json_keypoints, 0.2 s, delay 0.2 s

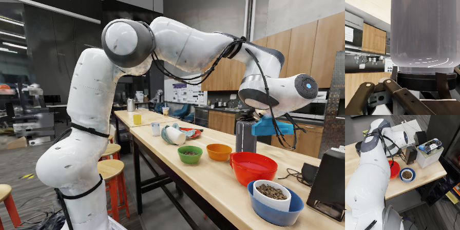R 417 552 186, -41 81 -42, -89 -46 -1, 74. Camera 440 -202 320, -50 85 -15, 87 50 -3
{"arm": {"points": [466.3, 455.1, 236.4, 458.4, 573.4, 186.2, 375.0, 530.5, 185.6]}}

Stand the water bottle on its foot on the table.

{"arm": {"points": [467.9, 454.8, 237.9, 466.6, 576.2, 186.7, 369.9, 526.2, 186.3]}}
